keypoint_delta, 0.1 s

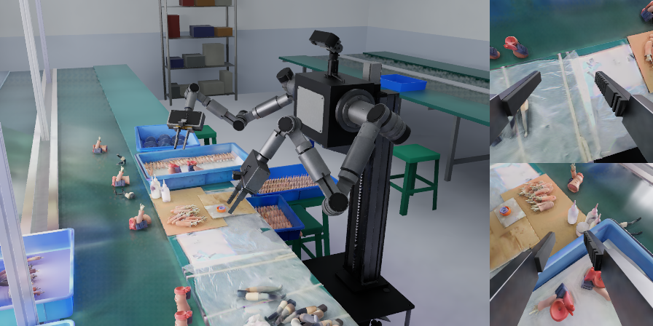R -292 668 2045, -17 72 -67, -97 0 24, 34. L -43 640 1369, -54 84 -4, -9 -1 100, 62. Camera 869, 0 34 94, 100 0 0

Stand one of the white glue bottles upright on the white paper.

R490523454476506506488506515 L500500500500500496500500505
